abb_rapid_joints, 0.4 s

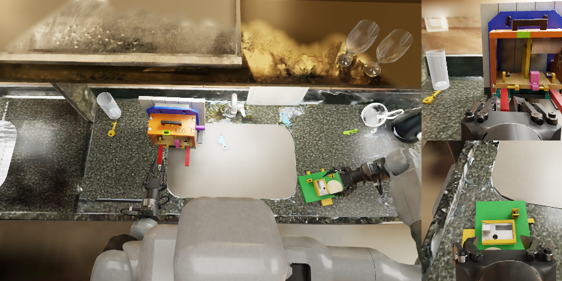R joints -45 -10 -17 81 33 36 -76, 275 -500 51, -11 48 -87, 98 21 -1, 78. L joints -68 74 157 -138 -6 11 -16, 347 190 111, 97 -2 -26, -2 -100 0, 31. Camera 50 -5 1217, 33 -1 -94, 1 -100 1
T_ROB_R: MoveAbsJ [-45.4,-10.1,-16.7,81.2,32.9,35.8,-76.3], vmax, fine, tool0;
T_ROB_R: g_MoveTo 77.8;
T_ROB_L: MoveAbsJ [-67.5,73.8,156.7,-138.4,-5.7,10.6,-15.8], vmax, fine, tool0;
T_ROB_L: g_MoveTo 31.4;

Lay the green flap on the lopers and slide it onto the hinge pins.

T_ROB_R: MoveAbsJ [-45.9,-8.8,-17.6,81.4,31.3,35.5,-74.3], vmax, fine, tool0;
T_ROB_R: g_MoveTo 78.5;
T_ROB_L: g_MoveTo 31.5;
